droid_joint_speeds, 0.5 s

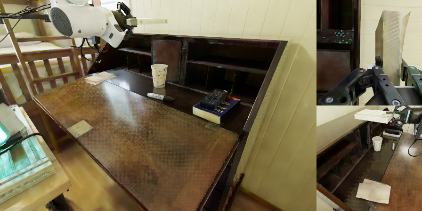R joints -33 -15 15 -157 140 117 -65, 557 -53 305, 96 28 0, -1 3 100, 25. Camera 60 -665 299, 65 60 -47, 68 -73 0

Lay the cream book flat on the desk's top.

[-0.09, 0.24, -0.09, 0.26, -0.21, -0.02, 0.07, 1.00]
